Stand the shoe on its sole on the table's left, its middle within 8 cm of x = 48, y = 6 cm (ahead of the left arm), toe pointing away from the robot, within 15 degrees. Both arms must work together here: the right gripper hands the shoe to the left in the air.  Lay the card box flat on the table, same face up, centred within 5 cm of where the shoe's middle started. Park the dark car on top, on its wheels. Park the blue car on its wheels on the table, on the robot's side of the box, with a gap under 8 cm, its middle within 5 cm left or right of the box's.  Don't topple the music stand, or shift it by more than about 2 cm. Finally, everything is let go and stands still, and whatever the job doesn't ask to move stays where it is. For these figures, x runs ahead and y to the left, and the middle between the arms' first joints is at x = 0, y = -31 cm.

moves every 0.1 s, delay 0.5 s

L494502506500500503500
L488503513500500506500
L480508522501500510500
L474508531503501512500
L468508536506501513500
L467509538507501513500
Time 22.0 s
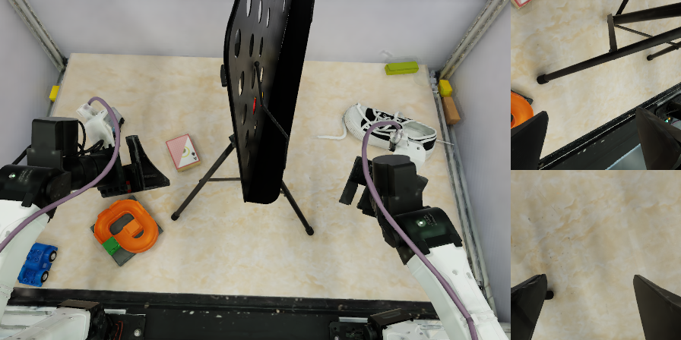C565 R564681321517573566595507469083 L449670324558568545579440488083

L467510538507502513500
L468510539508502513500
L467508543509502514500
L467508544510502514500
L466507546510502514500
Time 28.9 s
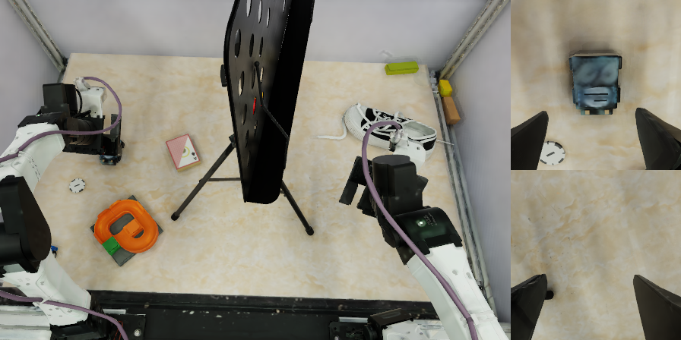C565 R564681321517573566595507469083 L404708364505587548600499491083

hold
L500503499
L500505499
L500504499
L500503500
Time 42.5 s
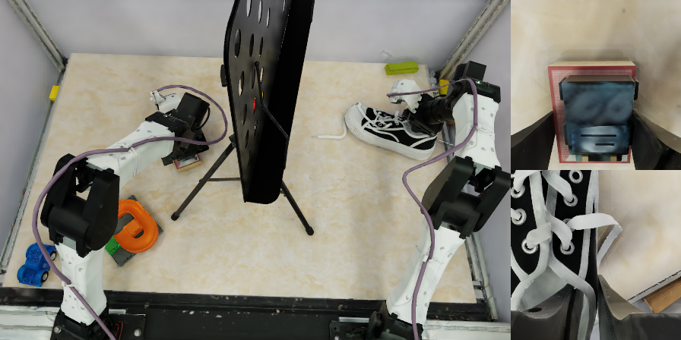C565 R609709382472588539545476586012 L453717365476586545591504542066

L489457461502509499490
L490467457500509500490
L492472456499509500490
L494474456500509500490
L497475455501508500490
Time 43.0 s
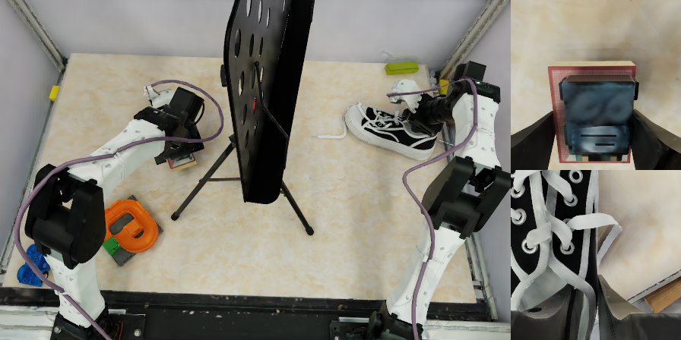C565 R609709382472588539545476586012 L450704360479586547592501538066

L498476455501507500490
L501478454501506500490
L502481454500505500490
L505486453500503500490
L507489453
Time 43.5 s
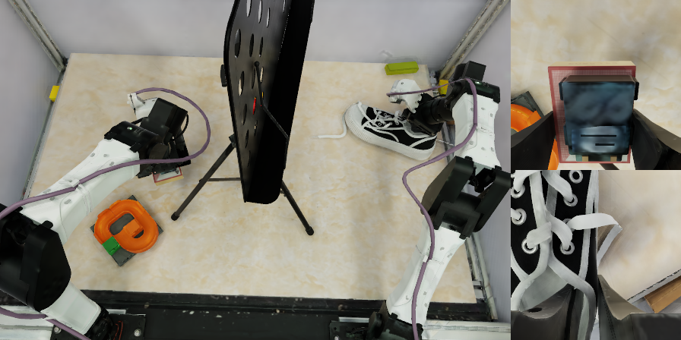C565 R609709382473588539546476586012 L446695344483586548595502531066

L511493455501500500490
L513495457
L516498461501498501490
L517500464501498502490
L520503468502498502490
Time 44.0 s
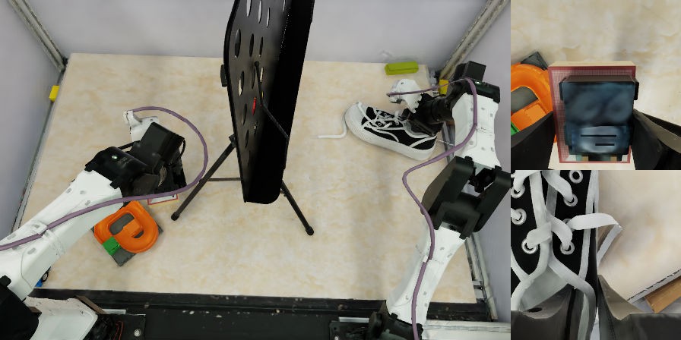C565 R609709382473588539546476586012 L450689327488586549598501522066

L521506470502498502490
L523509473502498502490
L525512477502499502490
L527516481502499503490
L529515484502500502490
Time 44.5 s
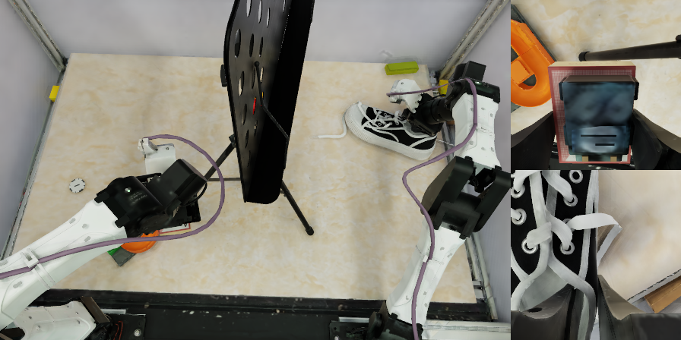C565 R609709382473588539546476586012 L460688311491587549599501517066

R500492500 L531514488503501501490
R500486500 L535512491504503500490
R497475497501498500490 L540510495505504498490
R495464494502497500490 L544509497505505497490
R491457487505495500490 L544511499505505496490
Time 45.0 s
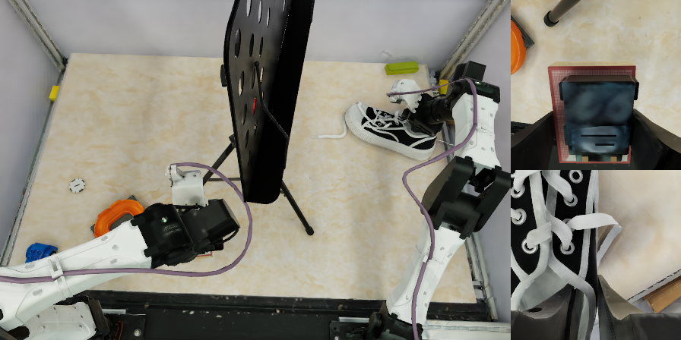C565 R609709382473588539546476586012 L472694300492587549599502511066

R486450482508494499490 L542513499505505496490
R481444474512491499490 L536517501505505496490
R478438474515490499490 L532518502505504497490
R477441478519488499490 L525519505505502496490
R474448480519487500490 L518520506505501497490
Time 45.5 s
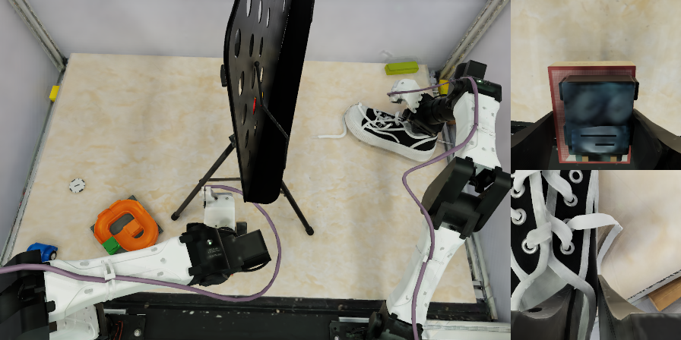C565 R608708380472589536546479586012 L484702293494587548600505503066

R471458479518485502490 L512517507505500497490
R470463478516485502490 L505518506504500499490
R468464479516484503490 L500515505504500500490
R467464478516484503490 L498512504504500501490
R465463478516483504490 L498507504504500501490
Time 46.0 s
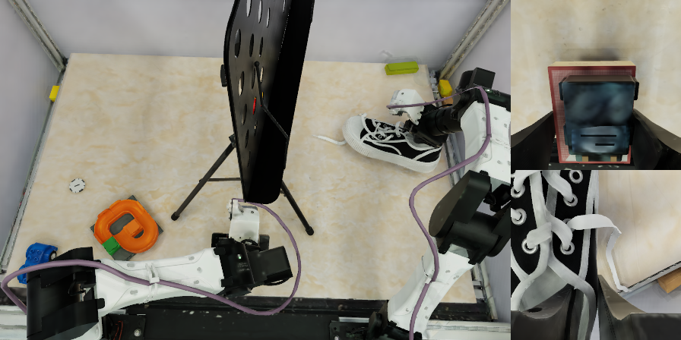C565 R602695365472588539539474588012 L494712291499587549600503497066

R464463477516482505490 L498503505504500501490
R463464477516481505490 L498502504503500501490
R462466475515481506490 L496502504503500502490
R460468473514481507490 L495501504503500502518
R459468472512481508490 L495501504503500502518
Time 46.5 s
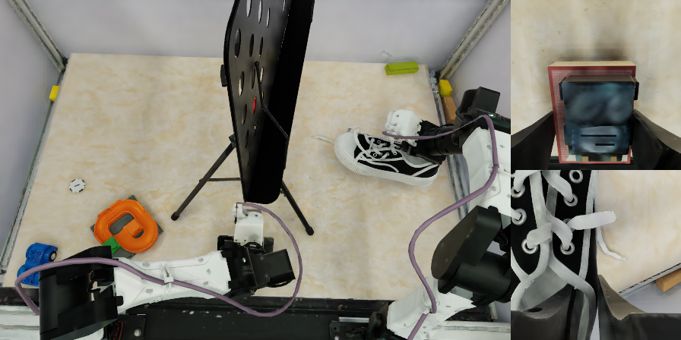C565 R593689351467585542527466590012 L496717291501587550600501497066

R457469471512481509490 L495500503503500502517
R456469471511481509490 L496500501
R454471471511482510490 L497491499502500498500
R452471471511484510490 L499482497502500495500
R451473472510486511490 L499468494502500490500
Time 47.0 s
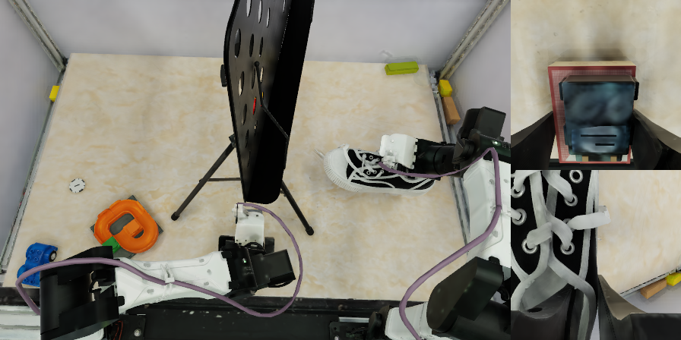C565 R584680340460579546513455588012 L496717292501586551600500497080

R450474472510489511490 L501454494503499485500
R450475474509492512490 L497446495501496483500
R450477476509495512490 L493447496498494484500
R451478480509499512490 L484454498493491486500
R452479484509503511490 L478459498489490487500
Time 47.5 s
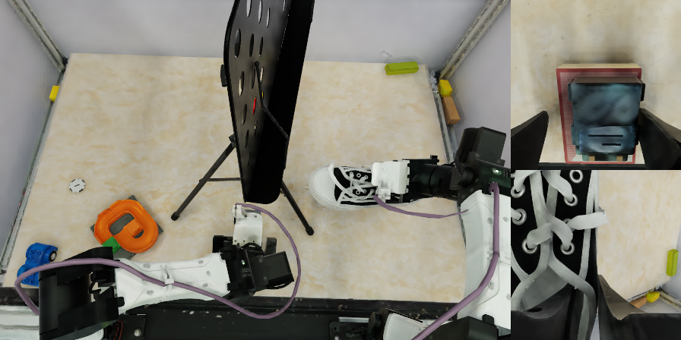C565 R572673329451573547501446584012 L495716292502585553600500497083

R455481487509507510490 L475459501486488486500
R460482490509512508490 L474458501484487484500
R464483495509517507490 L476457499483487483500
R466482499510521507490 L479455497483488482500
R467480503512525507490 L482452496483488481500
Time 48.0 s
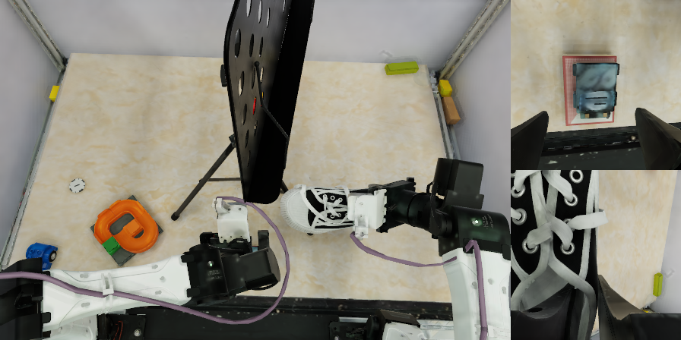C565 R554669316443565549499439579012 L494697292515582555598480502083

R468478506513528508490 L482452495483488480500
R467476507514530509490 L487447497484488477500
R466478506514531509490 L493441500486487473500
R464481505514532509490 L498435502489487469500
R461486504513531508490 L502432503491488467500
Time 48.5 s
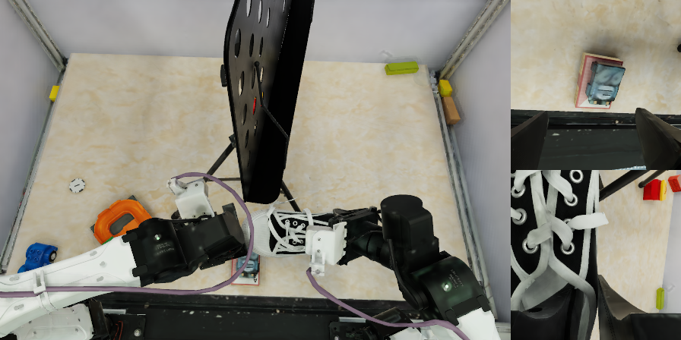C565 R535670303445563555504436577011 L480684295517589543591469527082

R458485501513530508490 L507430503492490465500
R456480500514529511490 L507429503493491465500
R458465504517531516490 L501449499492493474500
R462455509519532520490 L499466493491496482500
R470457512518529519490 L503476490492500486500
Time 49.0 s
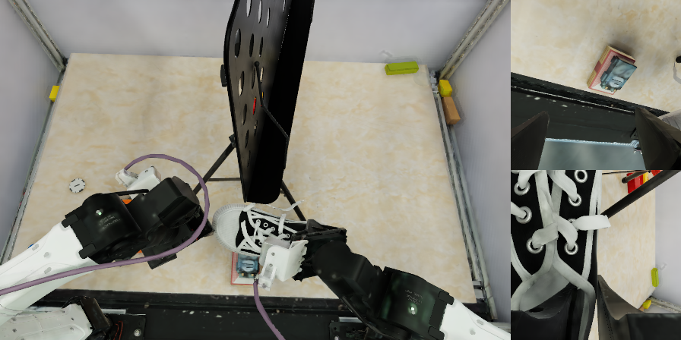C565 R521673298461559571516429568011 L469671297523592533577462551082

R477464512517524515490 L506482491494501489500
R483469512516520511490 L508486494496501490500
R485470512515517509490 L509489495497502492500
R485469512515515509490 L509491496498502493500
R487468512515514509490 L509492497499502493500
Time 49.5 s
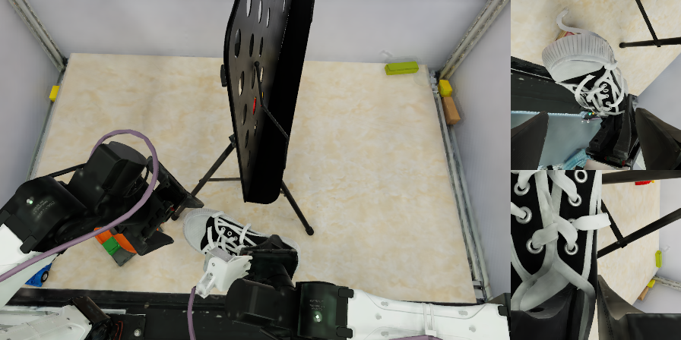C565 R506674295475556579528426562011 L468658300539587532561450561082

R490468511515512508490 L509493497499501493500
R490468512515512507490 L510494498499502493500
R490469512515511506490 L510496498499502494500
R489469513515511506490 L510497498499502494500
R490470513516510506490 L510497497499502494500
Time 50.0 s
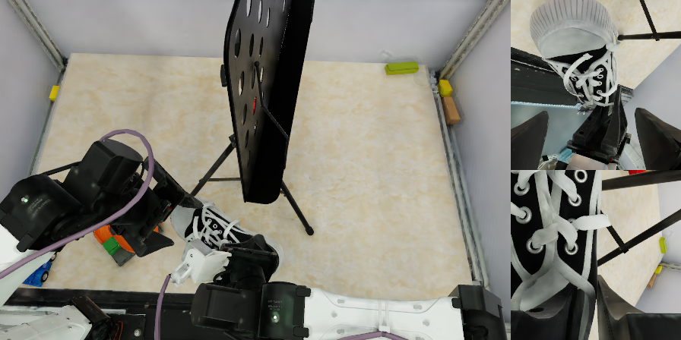C565 R500675295482554582537426557011 L468658300541586530560450563082

R494469513516509506490 L508497498499502494500
R496469513516508506490 L508495497499502495500
R497468512516508506490 L508494497499502495500
R497468512516508506490 L508494496499502494500
R497468512516508506490 L507493497499502494500
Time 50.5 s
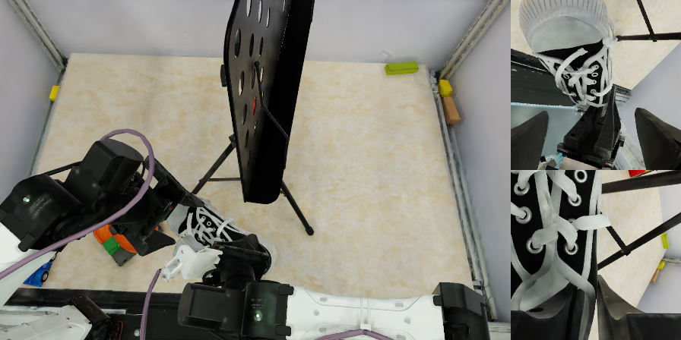C565 R497675295485554583539427555011 L469658301541586530558450564082

R497469512515508506490 L507494497499502495500
R500475511513507504490 L505495497499502496500
R503481510512506503490 L503496498
R505487508510505501490 L501497499
R506491506508504499490
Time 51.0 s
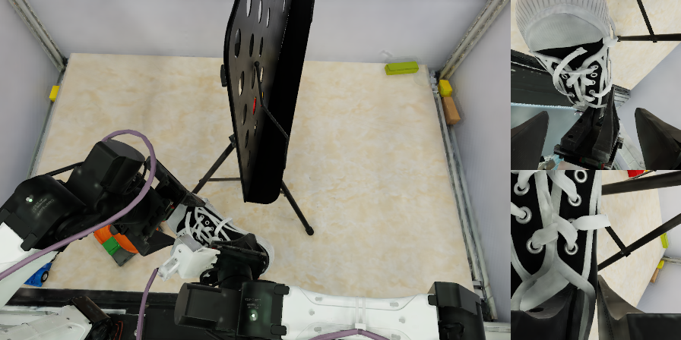C565 R496673296485553584541426554011 L470658301543585530558449564082

R505494505506503499490
R505496503504502498490
R504499502502501498490
R503501501
R502502500
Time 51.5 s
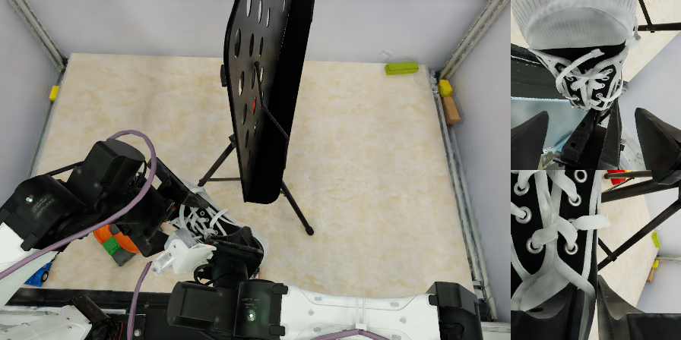C565 R495668298487544589547424545011 L471657299546584528557448563082

R502502500
R502502500
R501502500
R501502500
R501503500
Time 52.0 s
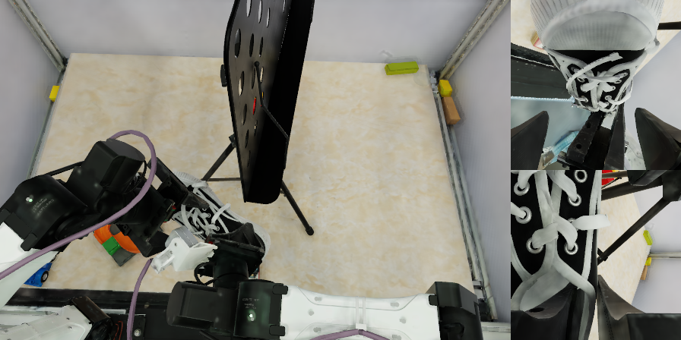C565 R496667299489541590547422541011 L471657299546584528557448563082

R501502499
R501502499
R501502499
R501502500
hold
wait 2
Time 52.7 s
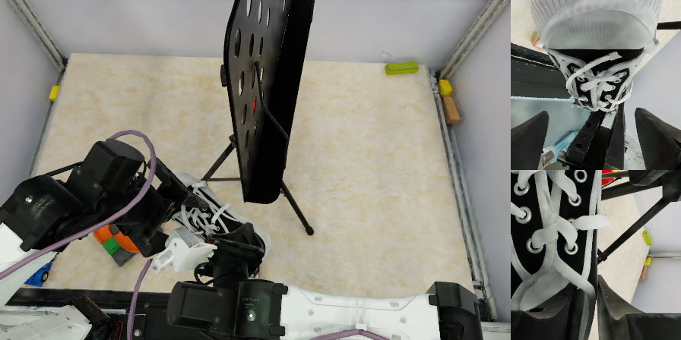C565 R496667299489541590547422542011 L471657299546584528557448563082

L505504502500499502500
L510510503500498504500
L514517506500497505500
L517521509499497505500
L514524512499496505500
L510525511498496504500
L507526508498497504500
L505525506498497503500
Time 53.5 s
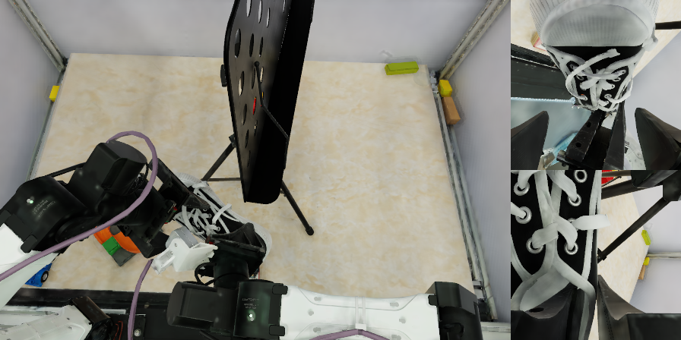C565 R496667299489542590546422542011 L474658299545585528558448562082

L505524505498498503500
L505523504498499503500
L505522504498499503500
L505523504498499503500
L504522503497499503500
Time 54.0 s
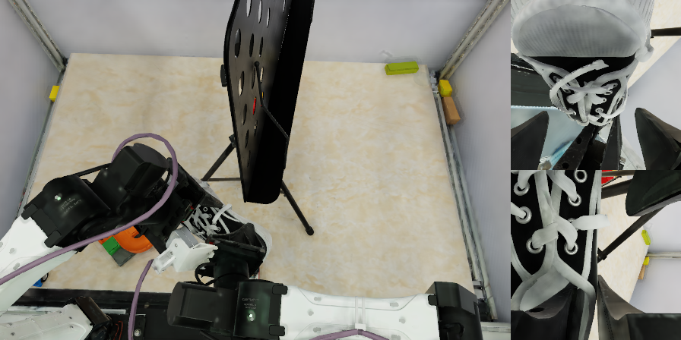C565 R496667299489542590546421542011 L477661301543585530558448563082

L502520502497499504500
L501517501497499504500
L500517500497499504500
L500516500498499503500
L499515500498499503460
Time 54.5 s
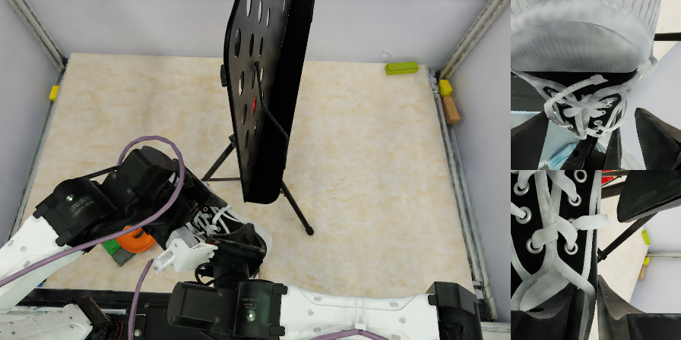C565 R496667299489542590546421542011 L479664302543585531557448563082

L499514500498500503460
L500509502499500502460
R498497499 L500505503500500502460
R497497499 L499505503500500502460
R497497499 L499505502500500502460
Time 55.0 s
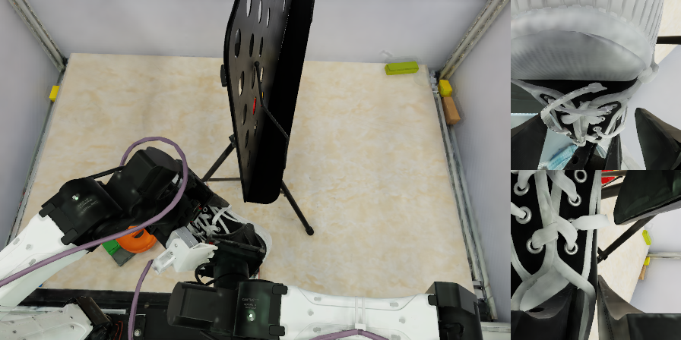C565 R496667299489542590545421542011 L479666302542586530558450564073

R497497499 L498504502
R496497499 L499504501
R496497499 L499504501
R496497499 L499504501
R496496499 L498503501
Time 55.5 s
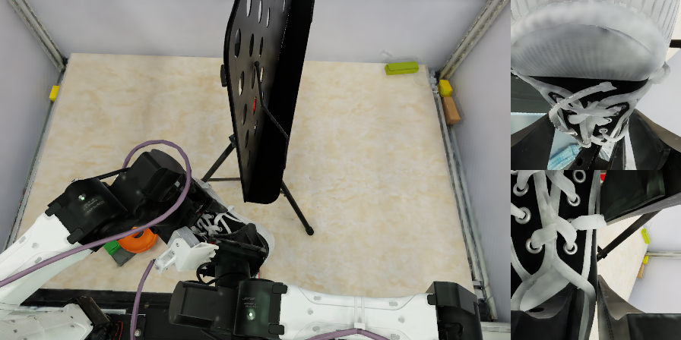C565 R497668299490543590544421542011 L480667302541586529557451565068

R496496499 L498503501
R496496499 L498503501
R496496500 L499503501
R496496500 L498503501
R497496500 L499503501
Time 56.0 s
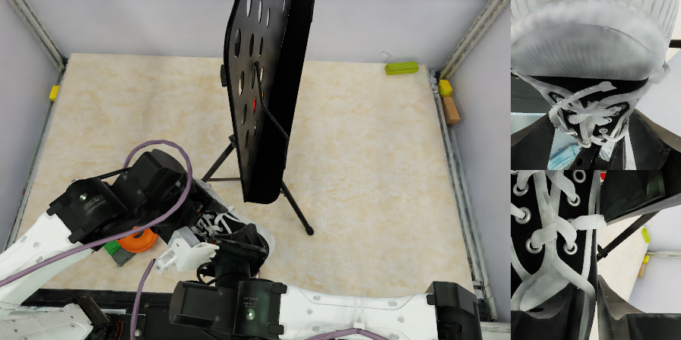C565 R497668299490543590544421542011 L480668302541586529558451565068

R497496500 L499503501
R497496500 L499503501
R497496500 L498502501
R497496500 L498503501501500501516
R497496500 L499503501501500501516
R497496500 L499503501501500501516
R500498500 L500498500
R505501501 L501492500
R505501501 L502492500
R505501501 L502492499
R504501501 L502494500
